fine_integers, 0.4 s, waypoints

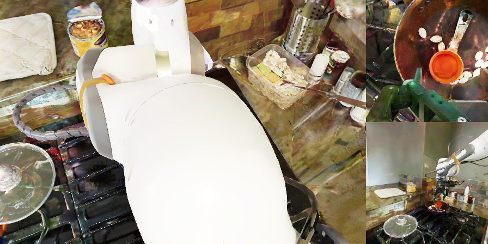R 574 -141 136, 0 -1 -100, 65 76 -1, 78. Camera 152 -6 815, 51 -21 -83, -38 -93 0
57419,-14126,13564,10792,29473,-148,7787

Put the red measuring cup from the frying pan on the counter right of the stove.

57794,-14314,10306,10928,29478,-95,7793
